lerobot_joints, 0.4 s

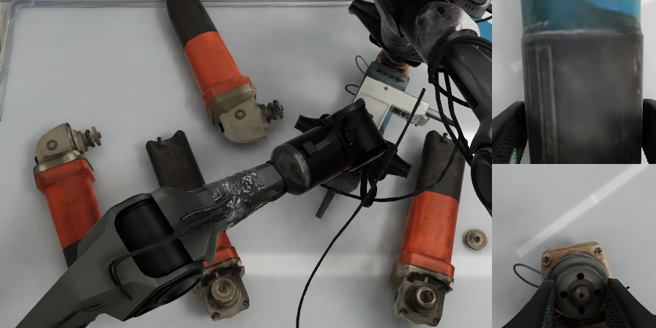R joints 18 126 -104 -22 59 64, 496 -224 102, 30 -21 -93, -60 -80 -1, 29. L joints -56 144 -124 14 56 -36, 353 -148 53, 31 -16 -94, -46 -89 0, 63. Camera 3 2 886, 37 1 -93, -1 -100 -1
{"right_j1.pos": 17.9, "right_j2.pos": 126.3, "right_j3.pos": -104.1, "right_j4.pos": -21.6, "right_j5.pos": 58.7, "right_j6.pos": 63.6, "right_grip.pos": 29, "left_j1.pos": -55.9, "left_j2.pos": 144.2, "left_j3.pos": -124.1, "left_j4.pos": 14.4, "left_j5.pos": 56.4, "left_j6.pos": -35.6, "left_grip.pos": 62}

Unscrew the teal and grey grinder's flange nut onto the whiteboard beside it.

{"right_j1.pos": 17.5, "right_j2.pos": 125.4, "right_j3.pos": -102.3, "right_j4.pos": -20.9, "right_j5.pos": 56.6, "right_j6.pos": 59.4, "right_grip.pos": 0, "left_j1.pos": -55.9, "left_j2.pos": 144.2, "left_j3.pos": -124.1, "left_j4.pos": 14.4, "left_j5.pos": 56.4, "left_j6.pos": -35.6, "left_grip.pos": 22}
